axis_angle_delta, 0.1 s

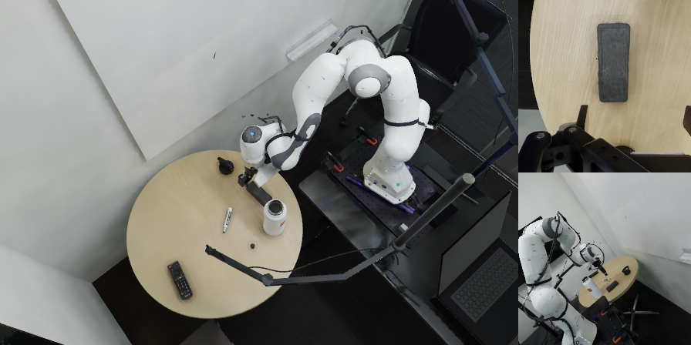R 321 429 153, 0 0 -100, -4 100 0, 87. Camera -226 870 1582, 35 -30 -89, -65 -76 0

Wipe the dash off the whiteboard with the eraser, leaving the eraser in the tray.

position: 0.0 -0.1 -0.7; rotation: 0.48 0.23 0.85 0.2
